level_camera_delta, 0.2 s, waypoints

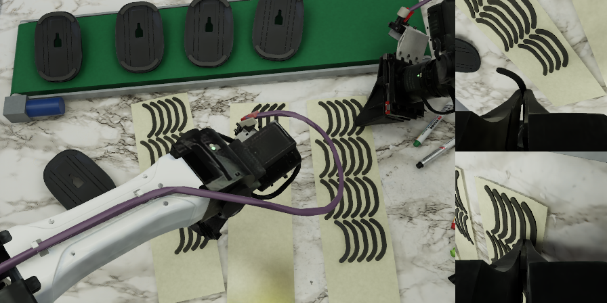R 150 837 403, -66 72 21, 75 66 10, 0. L -129 757 220, -25 92 30, 76 38 -53, 5. Camera 852, -9 92 38, 100 9 0

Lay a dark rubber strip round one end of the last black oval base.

R503510494496501496500 L462511504491510502495
